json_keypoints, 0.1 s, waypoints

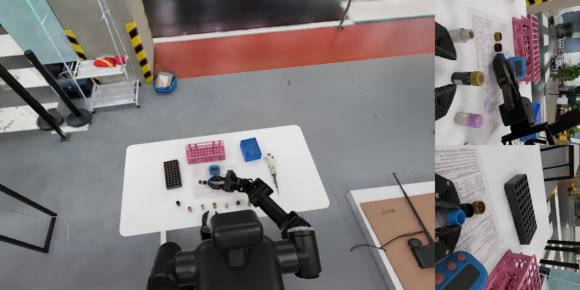R 507 71 13, 38 83 -41, 91 -42 -1, 20. L 315 73 29, 93 -19 -31, -20 -98 0, 34. Camera -100 46 1366, 54 -3 -84, -10 -99 -3
{"right": {"points": [461.8, -28.4, 62.3, 489.0, 79.6, 13.3, 525.4, 62.9, 13.0]}, "left": {"points": [203.2, 96.1, 66.9, 309.4, 46.8, 29.2, 320.3, 100.1, 29.4]}}

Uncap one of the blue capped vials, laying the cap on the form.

{"right": {"points": [461.3, -27.2, 59.7, 483.2, 83.3, 10.8, 530.4, 61.5, 10.3]}, "left": {"points": [203.3, 90.2, 67.5, 309.6, 40.7, 29.9, 320.5, 94.8, 30.0]}}
